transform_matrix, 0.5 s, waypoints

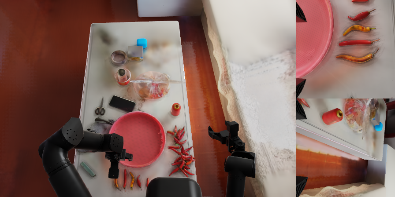R 480 -328 213, 79 23 -57, 27 -96 -1, 94. L 316 217 141, 0 0 -100, 10 100 0, 94. Camera 68 58 1440, 43 -1 -90, -3 -100 -1
right matrix: 0.547 0.266 0.793 0.480 0.141 -0.964 0.226 -0.328 0.825 -0.012 -0.565 0.213; gripper: 0.094
left matrix: -0.995 0.097 0.002 0.316 0.097 0.995 -0.003 0.217 -0.002 -0.003 -1.000 0.141; gripper: 0.094

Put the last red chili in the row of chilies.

left matrix: -0.995 0.097 0.003 0.322 0.097 0.995 -0.002 0.225 -0.003 -0.001 -1.000 0.141
